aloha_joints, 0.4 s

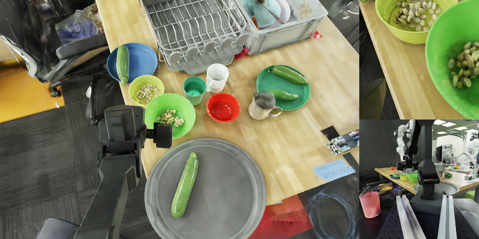R joints 40 94 45 5 8 8, 332 250 116, 62 36 -69, 49 -87 -1, 70. Camera 164 6 743, 35 24 -91, 56 -83 0
[0.700, 1.649, 0.782, 0.093, 0.131, 0.132, 0.81]

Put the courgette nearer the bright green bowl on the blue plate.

[0.587, 1.183, 0.404, -0.015, 0.125, 0.119, 0.81]
